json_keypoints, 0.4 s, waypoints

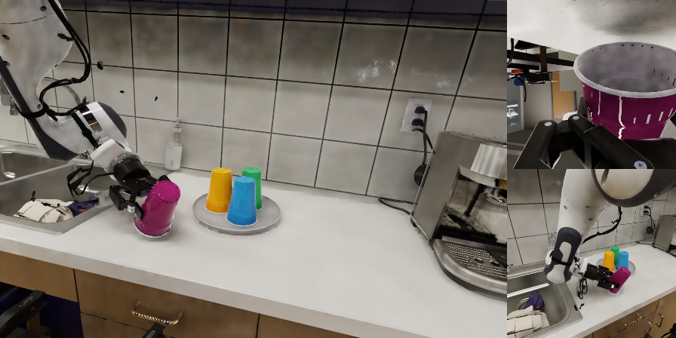R 454 25 199, -46 -82 -35, 87 -49 0, 76. Camera -15 -265 476, 94 16 -29, 20 -98 9
{"arm": {"points": [509.3, 122.5, 241.2, 412.2, 48.2, 199.4, 495.6, 1.0, 199.5]}}

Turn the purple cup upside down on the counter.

{"arm": {"points": [516.3, 129.0, 226.8, 417.7, 55.1, 187.8, 500.6, 6.9, 187.6]}}
